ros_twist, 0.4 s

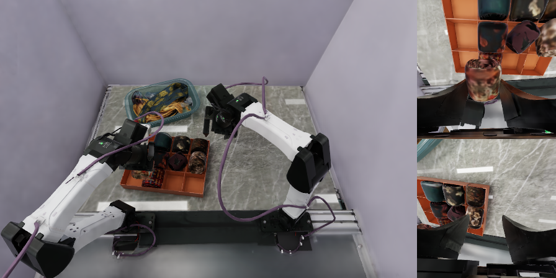R 312 -35 173, 37 18 -91, -3 -98 -20, 74. L 176 240 166, 39 -2 -92, -8 -100 -1, 60. Camera -119 10 858, 51 -2 -86, -1 -100 2

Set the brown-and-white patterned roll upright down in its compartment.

right_twist: {linear: {x: -0.067, y: 0.094, z: -0.016}, angular: {x: -0.14, y: 0.28, z: 0.00}}
right_gripper: {position: 0.074}
left_twist: {linear: {x: 0.002, y: 0.003, z: -0.001}, angular: {x: 0.00, y: -0.01, z: 0.02}}
left_gripper: {position: 0.040}
